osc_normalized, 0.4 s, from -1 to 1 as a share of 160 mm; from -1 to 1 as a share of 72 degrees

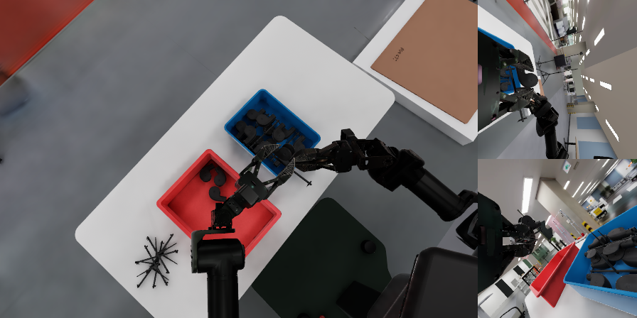R 422 -131 228, 69 72 -8, -55 44 -71, 3. L 452 -119 289, -5 -99 -14, -99 7 -15, 48. Camera 401 112 1098, 16 -16 -97, -75 -66 -2

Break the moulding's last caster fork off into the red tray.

[0.000, 0.000, 0.000, 0.000, 0.000, 0.000, 1.00, -0.005, -0.008, 0.004, -0.002, -0.001, -0.001, 0.05]
